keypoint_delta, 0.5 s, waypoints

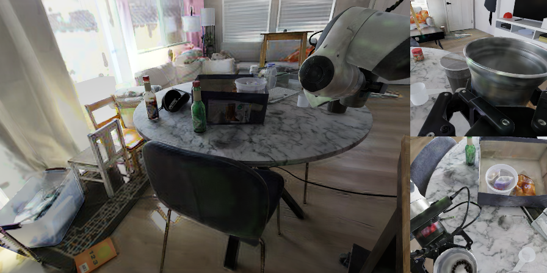R 472 183 617, 75 26 61, 63 2 -78, 83. Camera 326, -3 48 88, 100 5 0

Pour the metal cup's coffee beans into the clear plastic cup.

R506484482512503495507497480
